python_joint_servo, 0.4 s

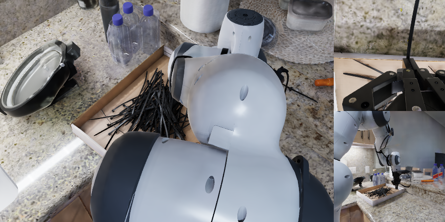R joints 4 25 9 -107 -6 131 -67, 614 137 80, -3 -2 -100, -100 9 3, 4. Camera 98 12 861, 49 28 -82, 50 -86 0
arm.servo_j([0.078, 0.438, 0.159, -1.868, -0.111, 2.288, -1.171])
arm.gripper.move(0.004)

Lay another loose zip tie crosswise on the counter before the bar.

arm.servo_j([0.012, 0.417, 0.135, -1.997, -0.110, 2.427, -1.271])
arm.gripper.move(0.000)
